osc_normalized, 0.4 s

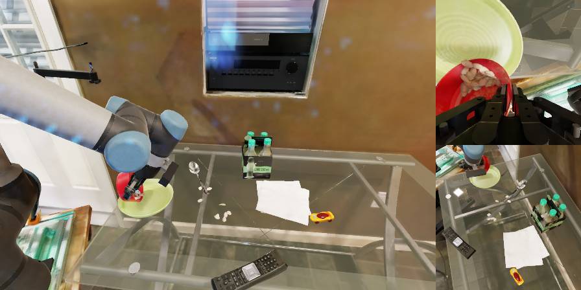R 276 156 91, -55 19 -82, -48 -87 12, 7. Camera 342 -405 549, 33 80 -50, 92 -39 -1

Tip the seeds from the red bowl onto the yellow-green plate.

[0.059, -0.016, 0.011, 0.074, 0.308, 0.007, 1.00]
